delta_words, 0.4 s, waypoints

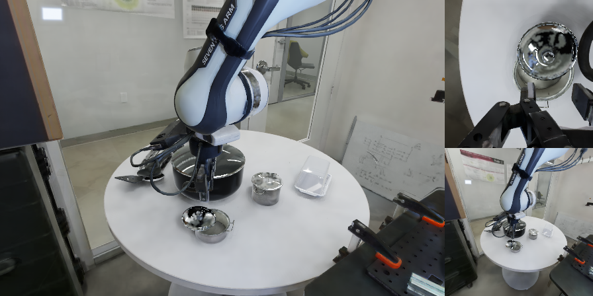R -29 388 520, 1 100 -1, 17 1 99, 41. Camera 518, 1 45 89, 100 -3 0

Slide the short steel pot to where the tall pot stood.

R left 19 up 11 near 18 tipaway 4 ccw 24 tipright 3
